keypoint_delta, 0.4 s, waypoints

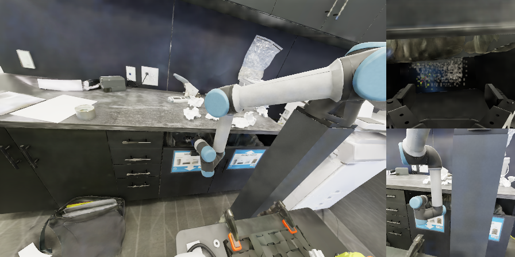R 92 559 780, -29 28 91, -96 -7 -28, 85. Camera 431, 10 53 84, 98 -18 0

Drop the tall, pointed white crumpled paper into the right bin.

R500499499494499500503499502
